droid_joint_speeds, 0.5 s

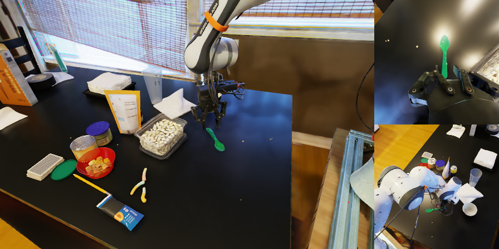R joints -11 37 2 -115 11 134 21, 515 -49 41, -27 20 -94, 61 79 -1, 52. Camera 201 499 515, 50 -63 -59, -80 -60 -5

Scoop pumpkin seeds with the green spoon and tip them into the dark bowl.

[0.00, 0.07, 0.00, 0.03, 0.01, 0.04, -0.01, 0.40]
